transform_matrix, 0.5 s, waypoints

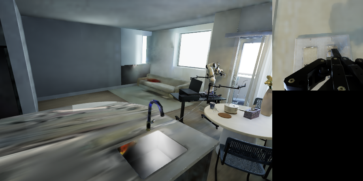R -359 536 400, -24 74 -63, -96 -28 3, 0. Camera 2822 -2264 1034, -95 15 -28, 16 99 0
matrix: 0.159 -0.959 -0.236 -0.359 -0.608 -0.283 0.742 0.536 -0.778 0.026 -0.627 0.400; gripper: 0.000

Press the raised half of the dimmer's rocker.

matrix: 0.159 -0.959 -0.235 -0.358 -0.608 -0.283 0.742 0.527 -0.778 0.025 -0.628 0.405
